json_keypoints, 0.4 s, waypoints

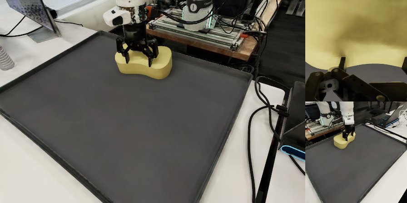R 461 -19 60, 1 -1 -100, -29 96 -1, 89. Camera 883 367 452, -54 -43 -73, -57 82 -6
{"arm": {"points": [459.7, -18.1, 179.8, 476.5, -71.0, 60.3, 445.2, 33.2, 59.3]}}

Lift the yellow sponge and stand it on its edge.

{"arm": {"points": [509.0, -6.3, 148.7, 507.5, -63.1, 29.8, 477.0, 41.4, 30.1]}}
